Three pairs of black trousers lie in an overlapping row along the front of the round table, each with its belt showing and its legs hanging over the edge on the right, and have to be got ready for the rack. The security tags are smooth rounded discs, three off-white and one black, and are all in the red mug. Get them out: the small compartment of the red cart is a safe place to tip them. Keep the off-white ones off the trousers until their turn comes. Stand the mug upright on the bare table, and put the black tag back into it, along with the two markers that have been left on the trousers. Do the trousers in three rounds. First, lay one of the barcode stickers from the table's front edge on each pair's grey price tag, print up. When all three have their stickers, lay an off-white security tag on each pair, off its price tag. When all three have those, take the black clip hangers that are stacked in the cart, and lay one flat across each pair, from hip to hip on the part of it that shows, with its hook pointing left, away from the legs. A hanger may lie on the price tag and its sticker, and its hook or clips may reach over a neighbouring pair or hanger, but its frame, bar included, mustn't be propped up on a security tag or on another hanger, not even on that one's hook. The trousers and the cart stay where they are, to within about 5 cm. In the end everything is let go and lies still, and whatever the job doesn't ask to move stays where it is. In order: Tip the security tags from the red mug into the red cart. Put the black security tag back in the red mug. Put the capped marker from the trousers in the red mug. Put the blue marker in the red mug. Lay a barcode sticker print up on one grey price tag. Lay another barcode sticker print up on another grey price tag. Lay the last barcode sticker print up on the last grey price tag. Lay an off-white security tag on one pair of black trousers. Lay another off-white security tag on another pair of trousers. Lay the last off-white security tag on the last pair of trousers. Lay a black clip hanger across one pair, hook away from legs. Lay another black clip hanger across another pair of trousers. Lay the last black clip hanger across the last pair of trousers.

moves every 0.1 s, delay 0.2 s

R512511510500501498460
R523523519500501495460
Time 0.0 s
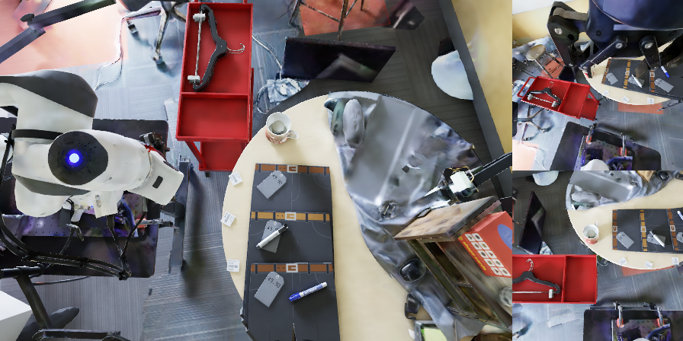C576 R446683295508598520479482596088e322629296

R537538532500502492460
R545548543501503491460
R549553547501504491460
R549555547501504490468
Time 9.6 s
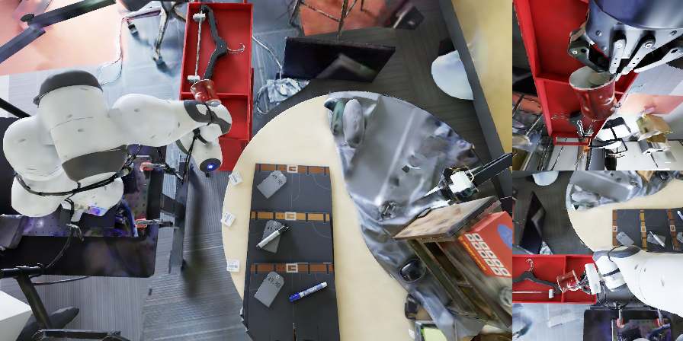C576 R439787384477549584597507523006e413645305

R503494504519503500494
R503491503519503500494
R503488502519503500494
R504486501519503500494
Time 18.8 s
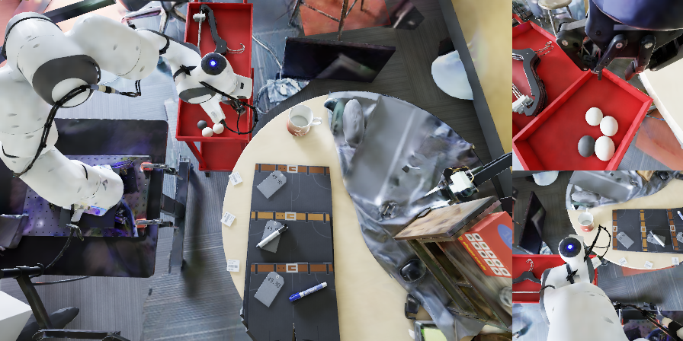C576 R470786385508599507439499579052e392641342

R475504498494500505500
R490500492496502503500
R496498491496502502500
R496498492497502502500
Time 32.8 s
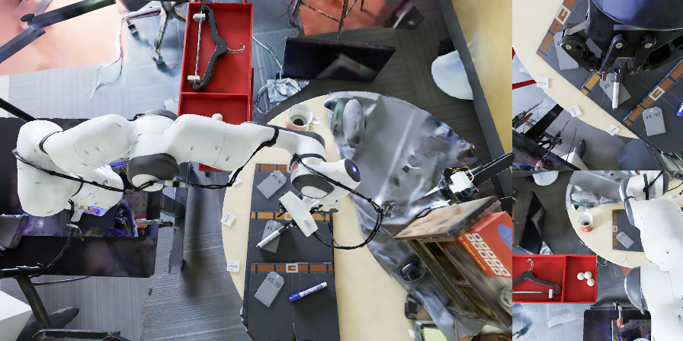C576 R517776269452583470444497583034e435686308

R509504503497498499500e503517498
R508503504
R507504504
R505505503
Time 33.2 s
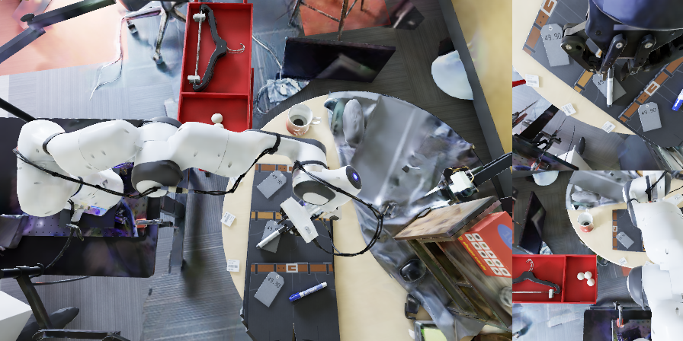C576 R518777267452582468444500583034e436690306

R504505501
R502503500
hold
hold
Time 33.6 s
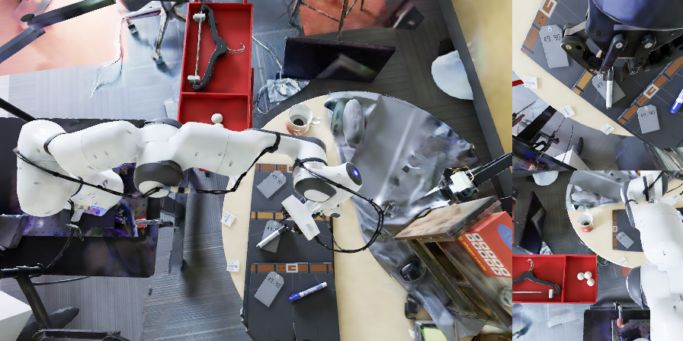C576 R519778268453582467443501582034e436692306

hold
hold
hold
hold
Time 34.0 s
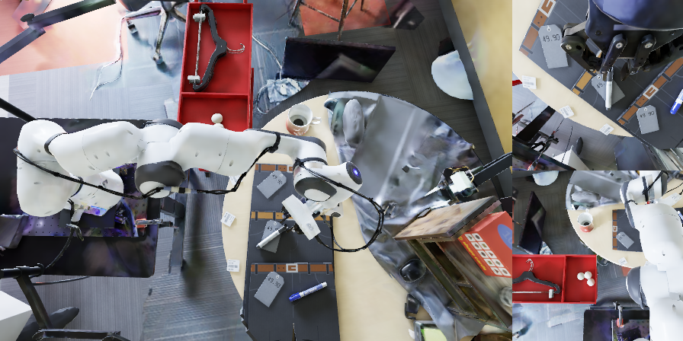C576 R519778268453582467443501582034e437692306

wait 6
R494511497
R490520494501499501500
R488527492
R490522493
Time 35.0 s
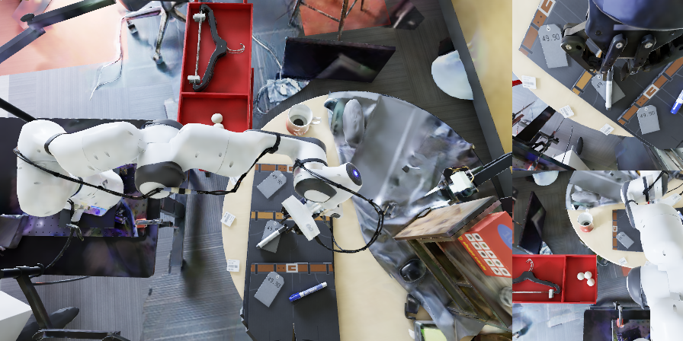C576 R519779268453582467443500582034e437692306

R494520495
R497517498
R499516499e499497504
R500516499
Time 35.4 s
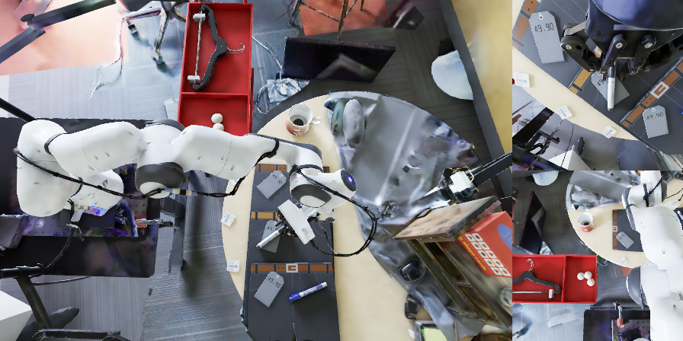C576 R516786266451581468444499583034e437693306

R501516498
R502516497
R502516496
R503516496
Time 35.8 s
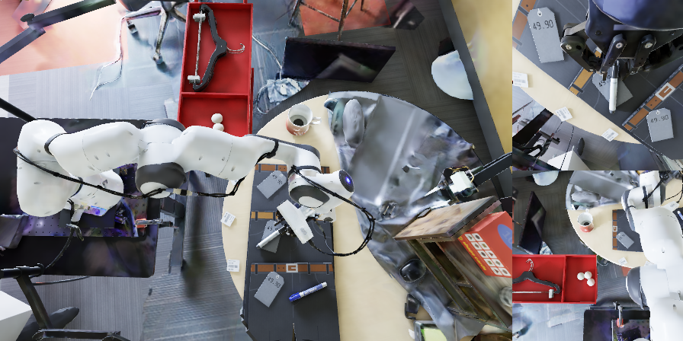C576 R515789267451581468443498582034e437693306

R503516496
R504513497
R504511497
R505508497499499497500
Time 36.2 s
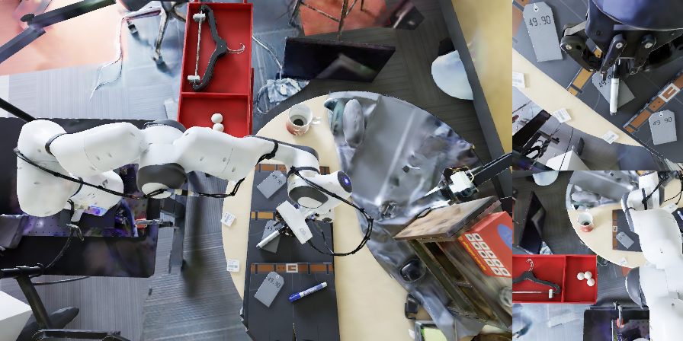C576 R514792266451581468443498582034e437694306

R505507497499499497500
R504507497
R502506497
R501505498
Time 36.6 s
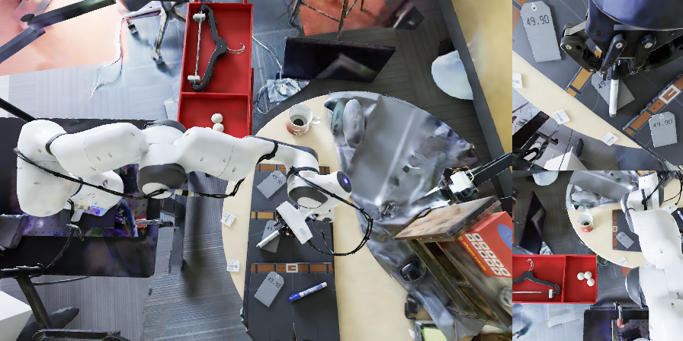C576 R515792266452582468442499582034e437695306

R500503499
hold
hold
hold
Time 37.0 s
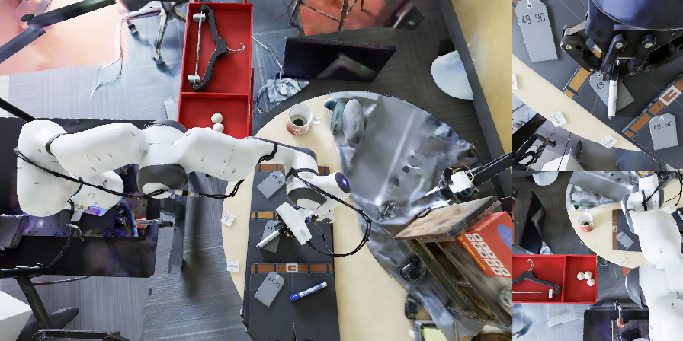C576 R516794266453582467442500582034e437695306

hold
R500499500499500500466
R500499499500500500466
R499499499500500500469
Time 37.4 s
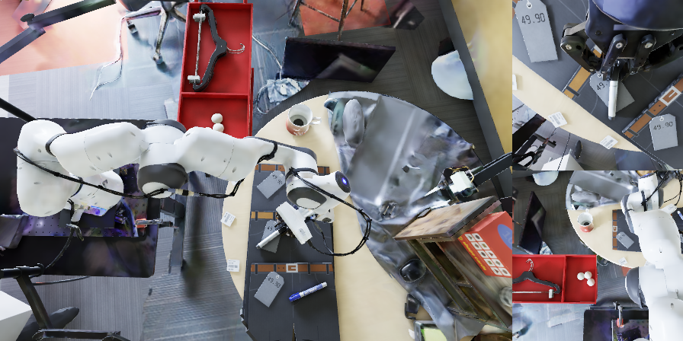C576 R516794266454582467442500582032e437695306

R499500498500500501479
R499500498500500501482
R499500499500500501482
R499500499500500500482
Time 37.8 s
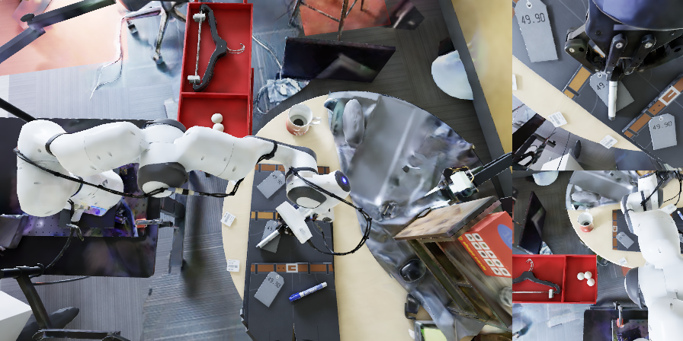C576 R516794266453582466442501582018e437694307

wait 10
R500483502501499500490
R501466504
R504451520508496500490
R505442537514493500490
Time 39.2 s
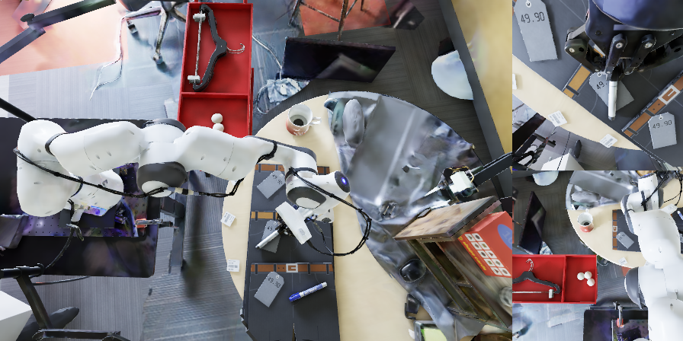C576 R516792266454582466442501582018e436692307

R504442557522489500490
R504447574528487500490
R503452582532486499490
R503455584533485498490
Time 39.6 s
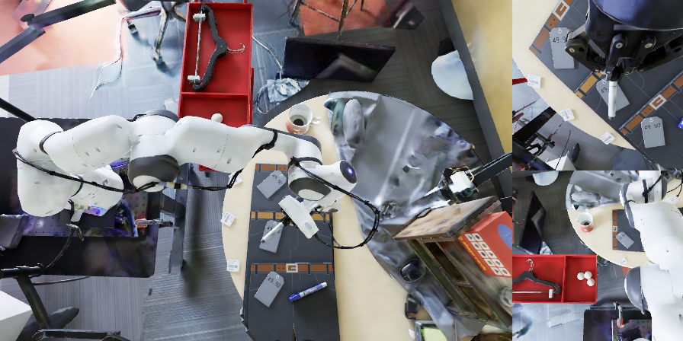C576 R520777278459588475434491575018e434682309

R504458583533484497490
R504459582533483496490
R506461582533482494490
R508462581533482492490
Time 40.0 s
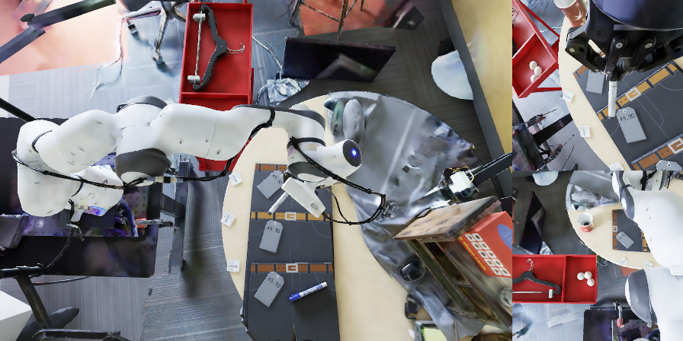C576 R523765303465594496422474557018e431671311

R510463580533482489490
R512464580533482488490
R512466580532482486490
R513467580532482485490
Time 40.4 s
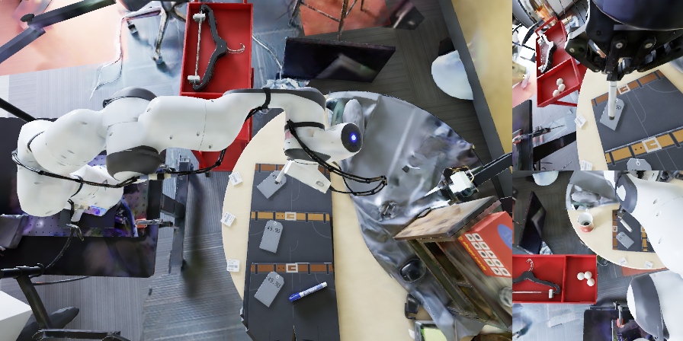C576 R526756329473594519411468532018e428665311

R514470580531483483490
R514471579531483482490
R513474571528485483490
R513476562525486484490
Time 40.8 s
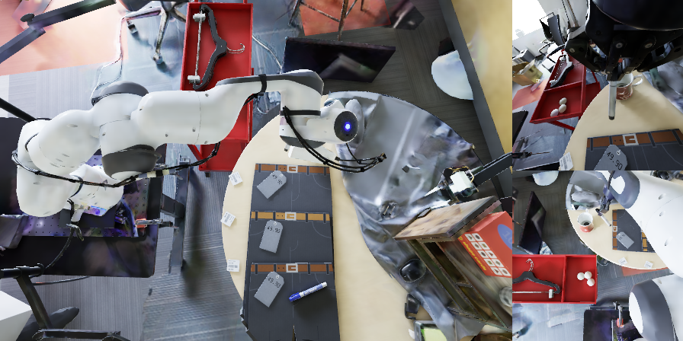C576 R529749356482589542403477507018e426662312

R513483553522488484490
R514489548521490484490
R513508526516493489490
R512525507511496493490e512518488
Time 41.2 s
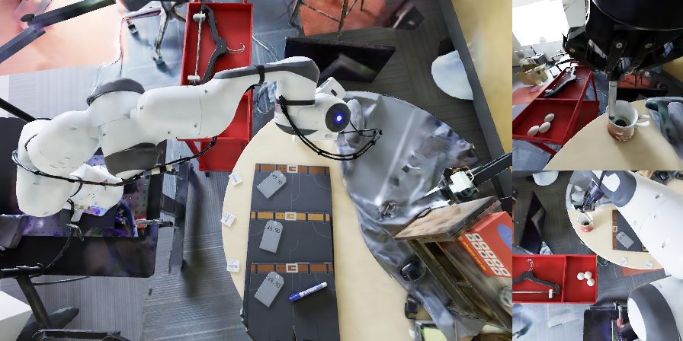C576 R531745375488581558401492490018e426662313

R513537492508498496490
R514541486506500497490
R515536486505500497490
R514529489504500497490
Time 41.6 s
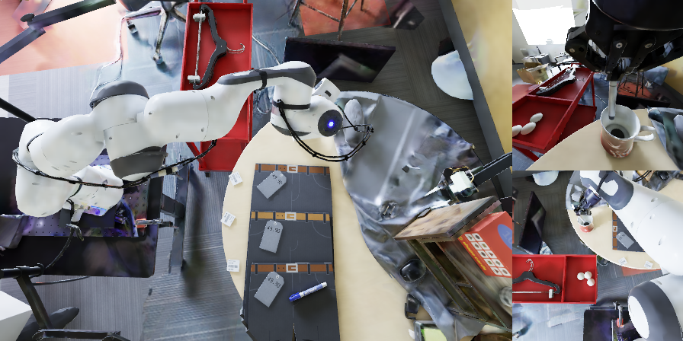C576 R531756377489578562401497486018e427665312

R514520493504500498490
R514513495504500498490
R514505496504500497490
R515498497505500497490
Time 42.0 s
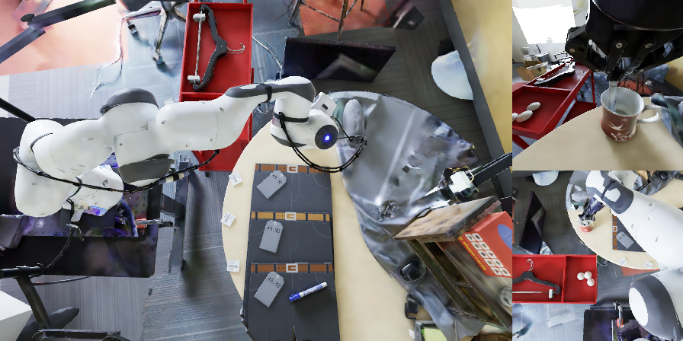C576 R531766374489578562401497486018e430669310

R515494498505500497490
R515493498505500497490
R515493498504500498490
R515493499504501498490
